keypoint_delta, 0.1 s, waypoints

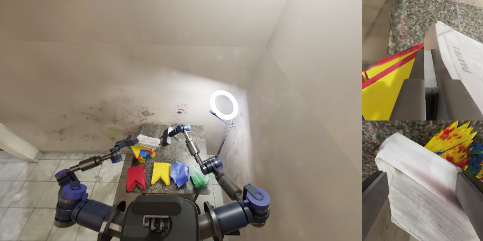R -170 1180 704, -57 81 11, -7 9 -99, 51. L -402 1159 716, 19 68 71, 97 -23 -4, 0. Camera 1356, 1 78 63, 100 -2 0

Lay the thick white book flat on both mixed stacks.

R497509499500501497498499506 L501511499504500499504500500
